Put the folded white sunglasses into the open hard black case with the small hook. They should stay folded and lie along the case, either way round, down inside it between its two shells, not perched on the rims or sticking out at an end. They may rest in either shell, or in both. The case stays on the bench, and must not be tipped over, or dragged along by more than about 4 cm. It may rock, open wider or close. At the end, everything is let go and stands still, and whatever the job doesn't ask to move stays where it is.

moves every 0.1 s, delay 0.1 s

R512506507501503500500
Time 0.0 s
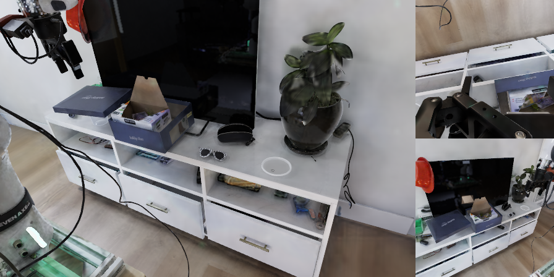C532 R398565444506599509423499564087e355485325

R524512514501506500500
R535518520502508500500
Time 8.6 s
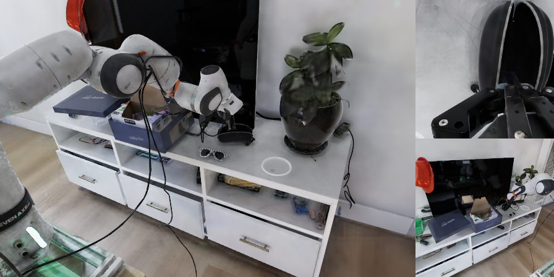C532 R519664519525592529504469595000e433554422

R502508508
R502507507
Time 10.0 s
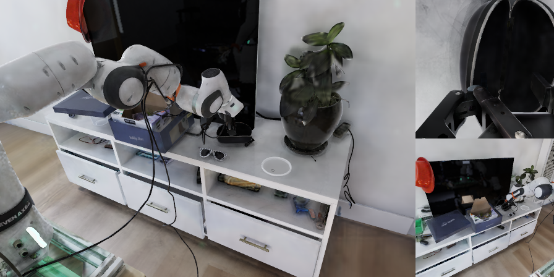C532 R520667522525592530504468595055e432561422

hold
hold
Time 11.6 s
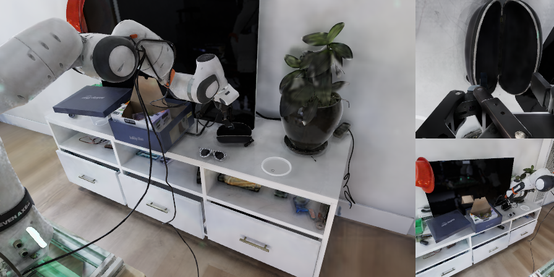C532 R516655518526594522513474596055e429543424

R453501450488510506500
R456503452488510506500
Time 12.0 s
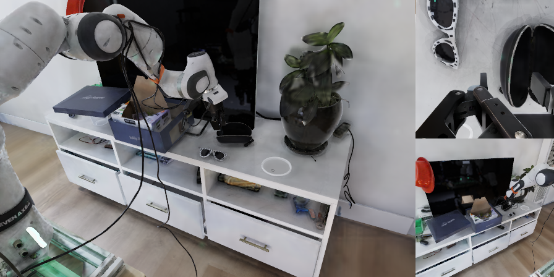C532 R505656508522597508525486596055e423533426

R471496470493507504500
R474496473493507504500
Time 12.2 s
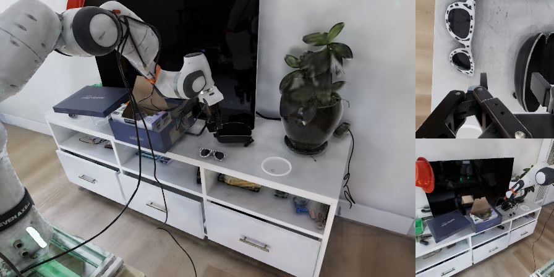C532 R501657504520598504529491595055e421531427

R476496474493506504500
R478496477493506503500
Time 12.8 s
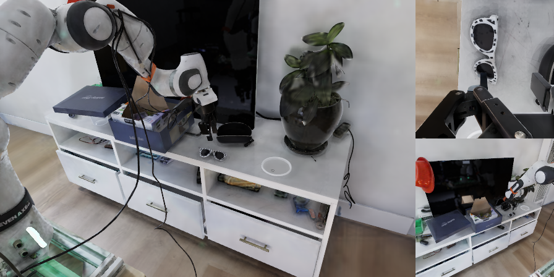C532 R495658499517598494537499593055e418528428

R485495484
R486494486
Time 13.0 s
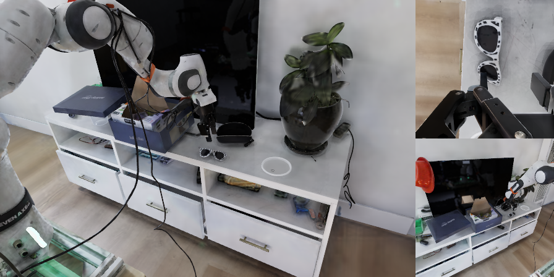C532 R494658497517598493537500593055e418528428

R487494487
R488494489
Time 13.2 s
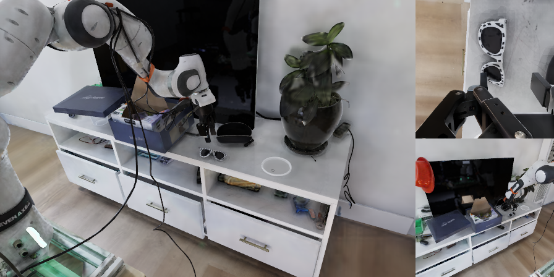C532 R493658496516598492538501593055e417527428

R490494491
R491494492
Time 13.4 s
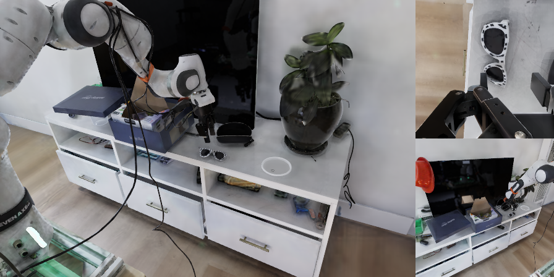C532 R492658496516598492538502593055e417527428

R492495493
R492495493
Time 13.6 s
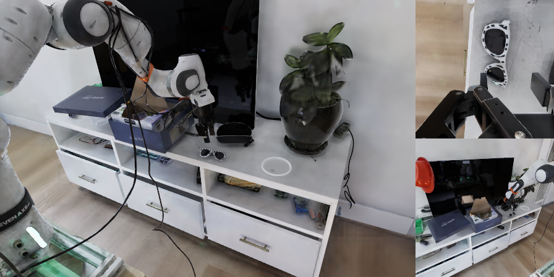C532 R492658496516598492538502593055e417526428

R492495493
R492496492
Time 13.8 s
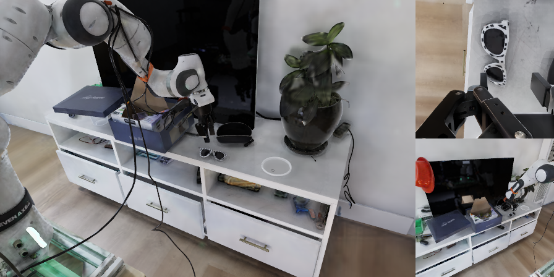C532 R492657496516598493537501593055e417526428

R493499491
R495501492
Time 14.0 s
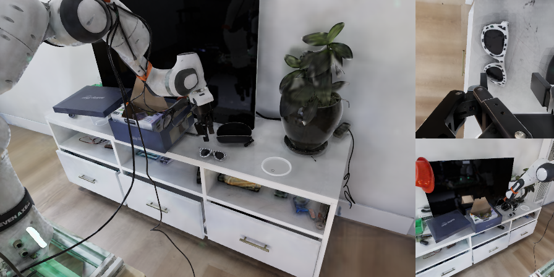C532 R491656496516598494537500593055e416524427

R498503494
R500503497
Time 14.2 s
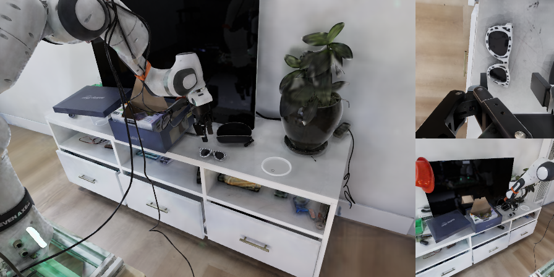C532 R490656494516599493538500593055e416523427

R501502500
R502501502
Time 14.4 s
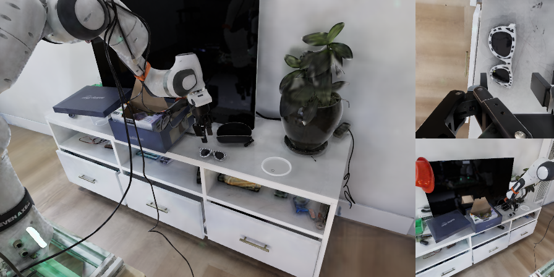C532 R490656493516599493538501593055e416522427

R502501502
R502501502
R502501502
R502501502
R502501502
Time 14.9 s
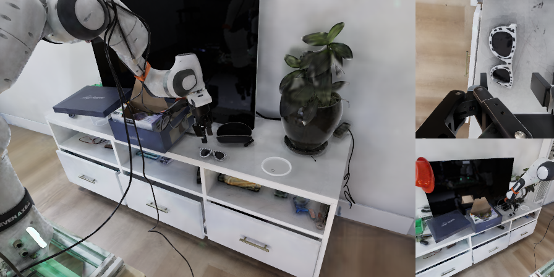C532 R490657493516599493537501593055e416522427

R502501502
R502501502
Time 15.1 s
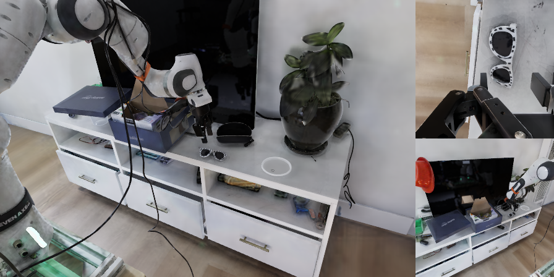C532 R490657493516598493537501593055e416523427

R504514502500498500500
R506528501500497500500
R506528501
R508534501
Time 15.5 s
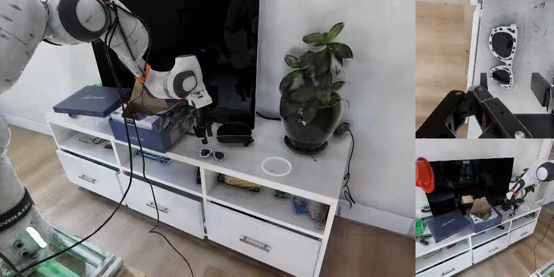C532 R490659493516598493536501593055e416524427

R509533501501498500500
R509531502
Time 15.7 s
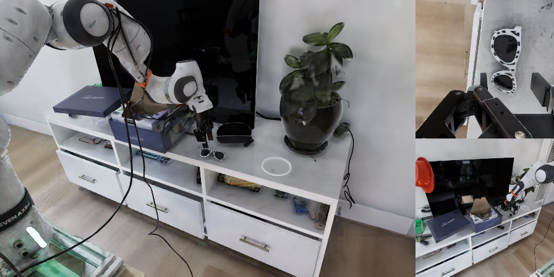C532 R490664493517598492536501593055e417527428

R507523502
R506520503
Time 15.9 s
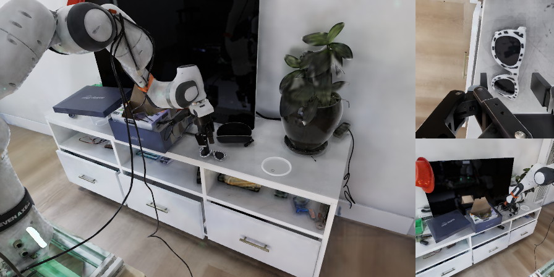C532 R491668492517598493535501594055e418530429

R506517504
R505516504
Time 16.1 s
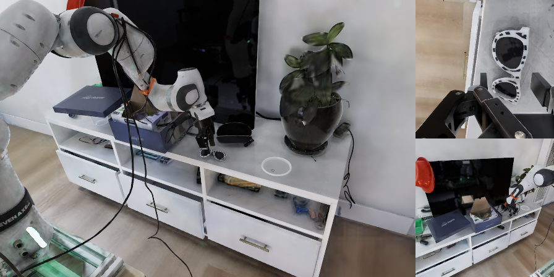C532 R492670492517598493535501594055e418532429

R505515503
R504515503
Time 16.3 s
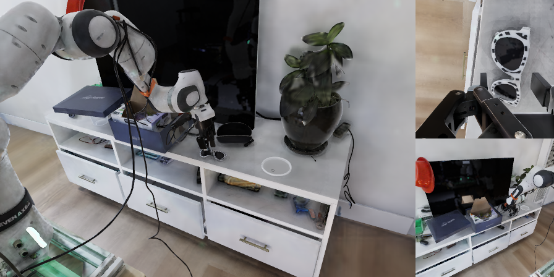C532 R492672492518598492535501594055e419534430

R504515503
R503513503
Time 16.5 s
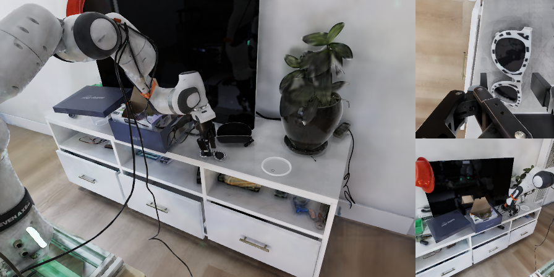C532 R493673492518598492535501594055e419535430

R502512503
R502511503
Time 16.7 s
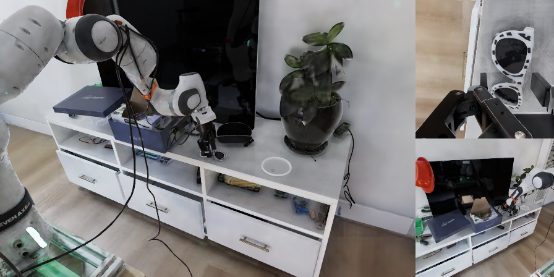C532 R493674492518598492535501594055e419536430

R502510503
R501509503
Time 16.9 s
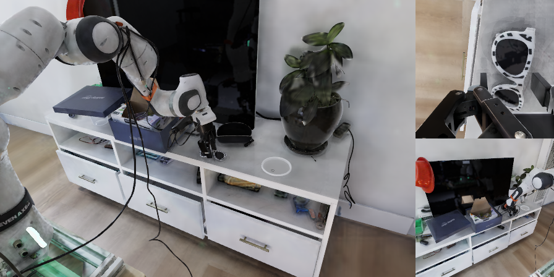C532 R493675492518598492535501594055e419537430

R501507503501499502460
R501506503501499502460
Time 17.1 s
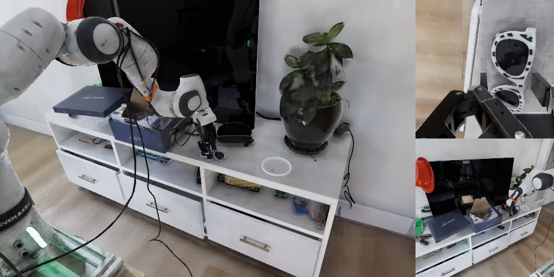C532 R493676492518598492535501594054e420538430

R501505503501499502460
R500505502501499502460
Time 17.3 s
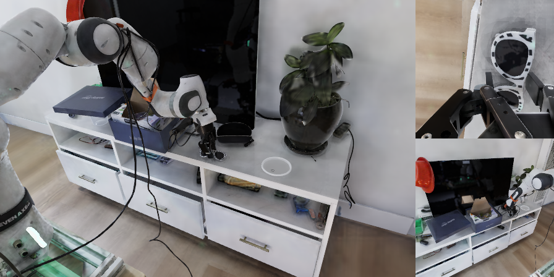C532 R493676492518598492534501594039e420538430

R500504502501499502465
R500504501501500502473
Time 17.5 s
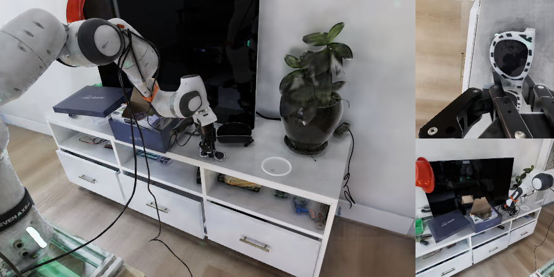C532 R494676493518598493534501594027e420538430

R499504500501500501473
R498504499500500501473
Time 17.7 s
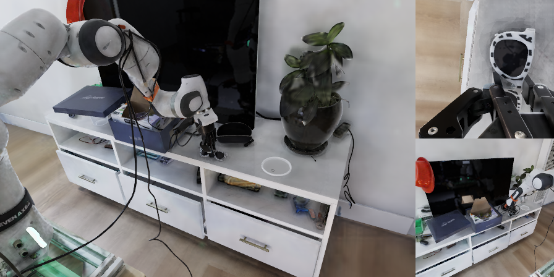C532 R494676493517598494533500594027e421539429

R498503499
R498503499
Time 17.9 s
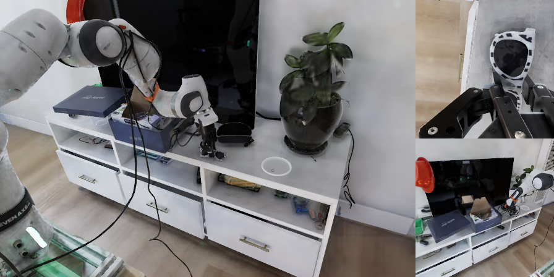C532 R494676493517598494533500594027e421539429

R498503499
R498503499
R498503499
R498503499
R498503499
R498503499
R498503499
R498503499
R498503499
R498503499
R498503499
R498503499
R498503499
R498503499
R498503499
R498483499
R498463499501500500490
R498443500505497498490
R498425499508494496490
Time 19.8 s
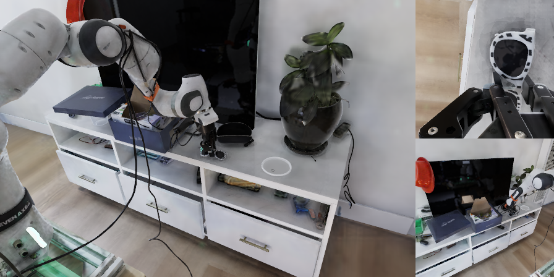C532 R495675494517598495532499595027e421537429

R503420503511492495490
R507423505512492495490
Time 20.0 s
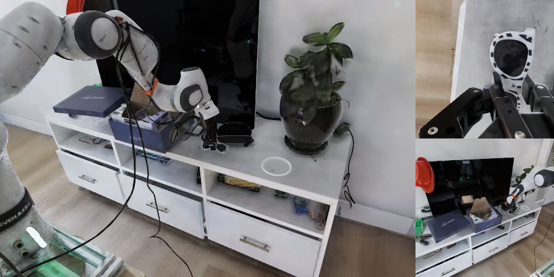C532 R497666497520598500529494595027e420532428

R514444511512492495490
R520464517511492496490
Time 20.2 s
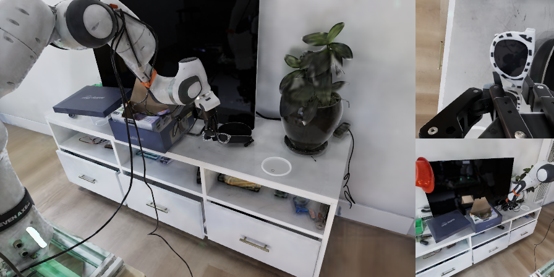C532 R499656499523597507525487596027e420526425

R521480518510493496490
R525490523510493496490
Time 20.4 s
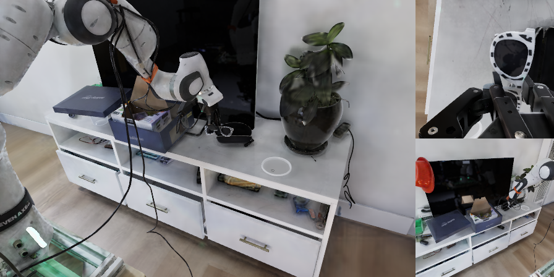C532 R502652502524596513521482596027e422524423

R528494529510494495490
R530496532510494495490
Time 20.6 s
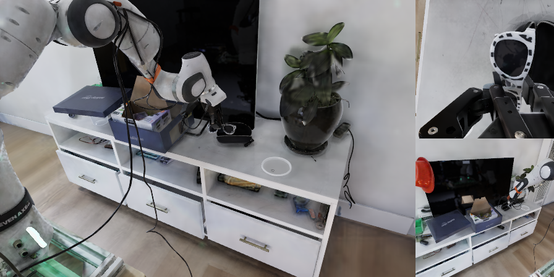C532 R506651504525595518517477596027e424525422

R523497526507496496490
R521497524507496497490
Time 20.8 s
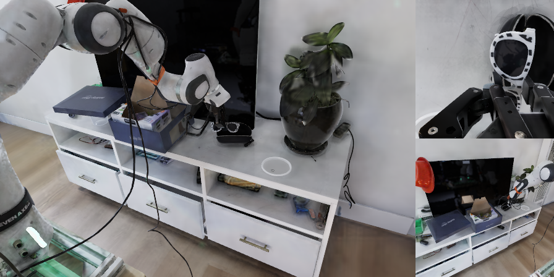C532 R510652508527594523514473595027e426529422

R519495523507496497490
R518493522507496497490
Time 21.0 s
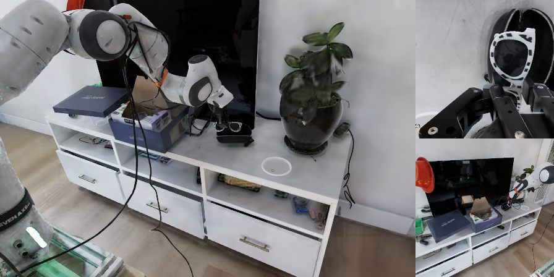C532 R512653510527593525512471595027e428532422

R516493520506497497490
R513493517505498497490
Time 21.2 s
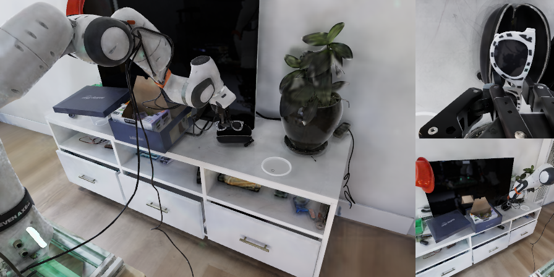C532 R515653512527592528510468594027e430535421

R511493516504499497490
R509493515503499498490
